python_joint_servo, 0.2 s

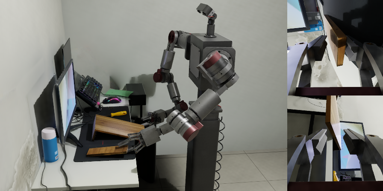R joints -78 90 -11 -46 -98 77 48, 324 -72 -4, 74 66 9, -12 0 99, 34. L joints 42 64 31 -102 20 106 -41, 473 315 35, 93 9 -36, -36 7 -93, 33. Camera 520 1773 856, -10 -93 -34, -99 11 0
right.servo_j([-1.354, 1.575, -0.189, -0.808, -1.706, 1.350, 0.844])
right.gripper.move(0.034)
left.servo_j([0.734, 1.112, 0.547, -1.784, 0.342, 1.845, -0.709])
left.gripper.move(0.033)

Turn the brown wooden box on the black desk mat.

right.servo_j([-1.375, 1.549, -0.200, -0.847, -1.711, 1.372, 0.809])
right.gripper.move(0.035)
left.servo_j([0.710, 1.094, 0.519, -1.841, 0.293, 1.829, -0.662])
left.gripper.move(0.035)
